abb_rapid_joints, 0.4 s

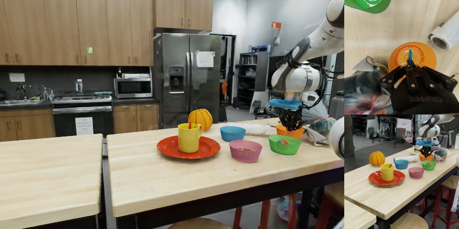R joints -47 8 2 -124 0 133 55, 392 -394 17, 0 0 -100, 99 -17 0, 8. Camera -53 635 337, 79 -57 -22, -59 -81 -1
MoveAbsJ [-46.6,8.0,1.6,-124.1,0.2,133.3,54.6], vmax, fine, tool0;
g_MoveTo 8.0;

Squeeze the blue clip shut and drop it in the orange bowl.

MoveAbsJ [-46.2,7.9,1.3,-124.3,0.2,133.4,54.6], vmax, fine, tool0;
g_MoveTo 47.4;
